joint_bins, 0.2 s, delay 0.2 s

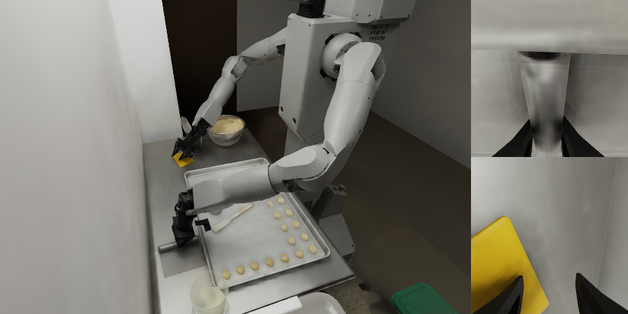R joints -45 -54 85 88 2 -37 8, 620 -295 35, 67 -4 -74, 74 -5 67, 45. L joints 57 39 -88 -65 -68 -37 34, 690 260 18, 27 0 -96, -2 100 0, 24. Camera 693 948 883, -26 -78 -58, -95 31 0

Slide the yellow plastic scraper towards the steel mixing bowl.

128 128 128 128 128 128 128 128 135 130 125 125 133 124 133 1
